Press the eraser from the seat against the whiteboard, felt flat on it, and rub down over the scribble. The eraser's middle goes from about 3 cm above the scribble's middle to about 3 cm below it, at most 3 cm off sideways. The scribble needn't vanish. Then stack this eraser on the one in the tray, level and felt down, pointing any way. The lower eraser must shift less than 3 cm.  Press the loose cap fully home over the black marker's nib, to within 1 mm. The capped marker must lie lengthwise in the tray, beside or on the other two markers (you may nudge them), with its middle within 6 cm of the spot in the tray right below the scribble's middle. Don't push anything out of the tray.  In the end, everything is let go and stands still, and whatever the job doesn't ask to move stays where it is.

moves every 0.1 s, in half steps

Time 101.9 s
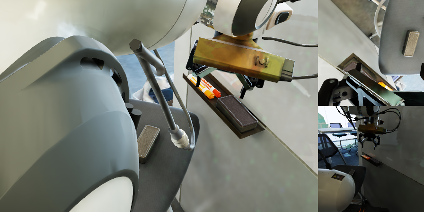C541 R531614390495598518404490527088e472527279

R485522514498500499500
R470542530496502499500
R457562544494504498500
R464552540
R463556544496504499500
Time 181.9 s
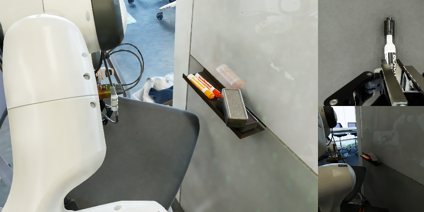C541 R450697438508594466402501481017e460560367

R501490498
R501490498
R500492500
R499492502
R499494504
R498494506
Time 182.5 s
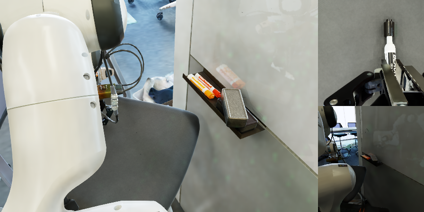C541 R450697437507594466402501481017e460560366

R499494504
R499494504
R499496504
R499496502
R499496502
R502496501
R503494499
R503492497
R504492495
R505492493502500501490
R505492491
R506490489
R505490487
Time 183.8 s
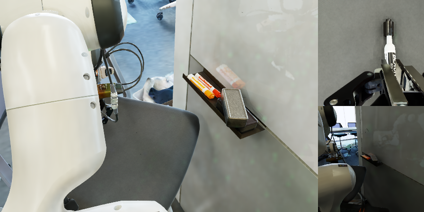C541 R450696437507594468402501481017e461558366

R505492487
R505494487
R505496487
R504496489
R505498491
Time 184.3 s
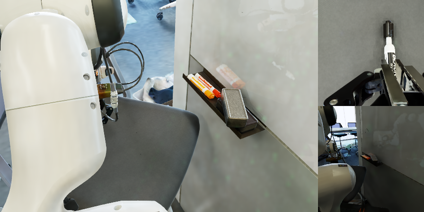C541 R451695436507594468402501481017e461557365

R505498493
R504500495
R504500495
R503500497
R503502497
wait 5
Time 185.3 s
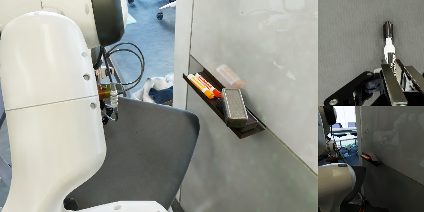C541 R451695435507594467402501481017e461557365

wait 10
R501504504498498499490
R500506506494498500490
R499508508490498499490
R499510510486498497490
R497510514489498496490
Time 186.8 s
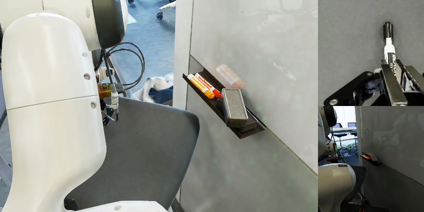C541 R451695435508592463402500480017e461559366

R495508520491498497490
R496508524494498498490
R494506530
R493506531
R490506533498498499490
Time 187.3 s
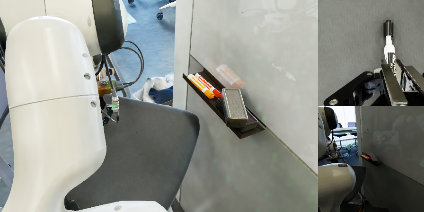C541 R451696436509591459402501480017e460563369

R490502535
R488502534
R488500534
R487498529
R489500526
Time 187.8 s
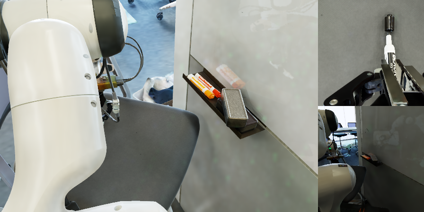C541 R451694439510590458402501479017e460565370

R489502519
R490506517
R489506513
R489506513
R489506513
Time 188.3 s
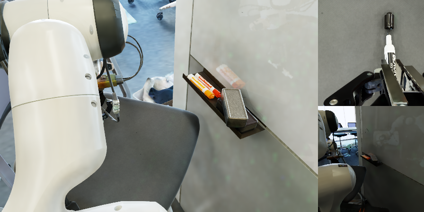C541 R451694440510590458402501479017e460566370

R492506512
R495504509
R496502505
R499500502
hold
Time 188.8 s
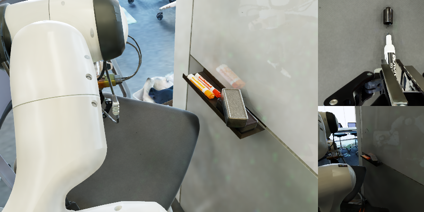C541 R450695442510590458402500478017e460568371

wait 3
R500500494500504500490
R504500489
R505500485
R506502479500506500490
R506502477500508500490
R505500474500508500490
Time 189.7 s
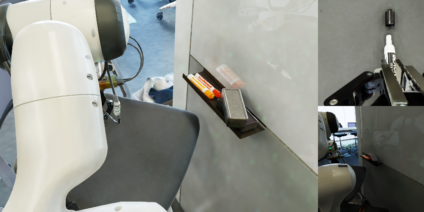C541 R451696441509590457402501480017e460568371

R502498477502506501490
R500496483
R496494486
R496492488
R496492488
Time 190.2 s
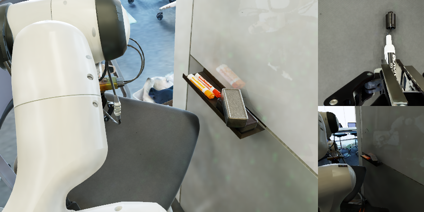C541 R452696440509590457402501481017e461567371

R498492489
R497494490
R497496490
R496500492
R498504495
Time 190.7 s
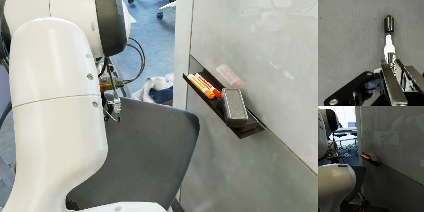C541 R452695438509590458402501482017e461564370

R496504499
R497504501
R499502504
R501502504
R501502504
R501502504
R501502504
R501502504
R501502504
R501502504
R501502504
R501502504
R501502504
hold
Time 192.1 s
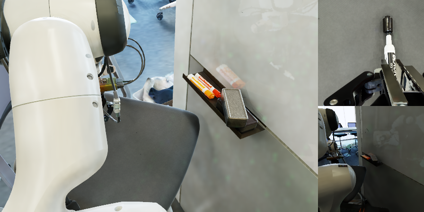C541 R451695438508591458402501483017e461564369

hold
hold
hold
hold
hold
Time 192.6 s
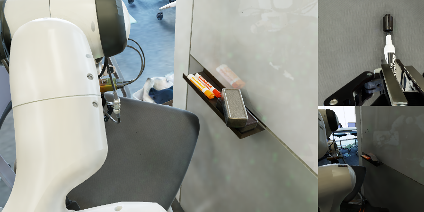C541 R451695439508591458402501483017e461565370

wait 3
R502498494
R501500490
R502500488
R501500485
R502502482497498501490
R503502480
R503500480
R502500484
R501498485
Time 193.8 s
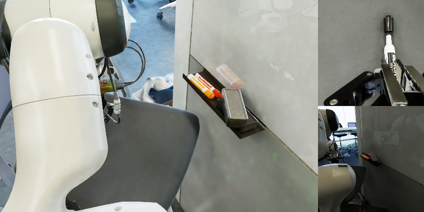C541 R451696438508590458402501483017e461565370

R503498486
R503498486
R502498488
R501496492
R499494496
R499494496
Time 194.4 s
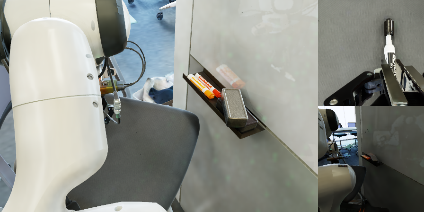C541 R452696436508590457402500482017e461564370

R499496497
hold
hold
hold
hold
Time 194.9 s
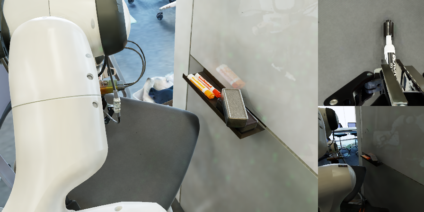C541 R452696436508590457402500482017e461563369

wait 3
R499500504
R500500500
R501500498
R502502494
R503502491500502500490
R503502491
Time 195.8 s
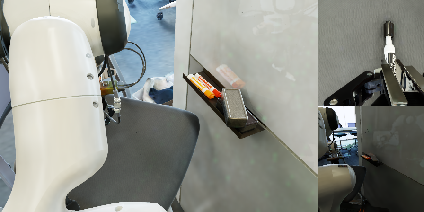C541 R452696435508590458402500482017e461563369

R504500489
R502500488
R503502486498504499490
R504502489
R503502491
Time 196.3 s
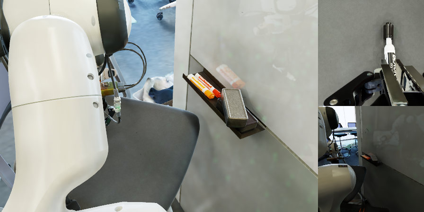C541 R452696435507590458402499482017e462562368

R503502491
R501502490
R501502490
R501502490
R501502492
R500502494
R499502496
hold
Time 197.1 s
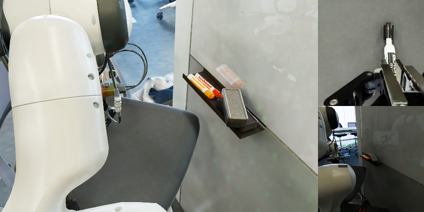C541 R453696434507590457401500483017e462562368

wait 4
R500498500
R500496500
R500494500
R500492500
R501490498
R501490496
R502488494
R503488492
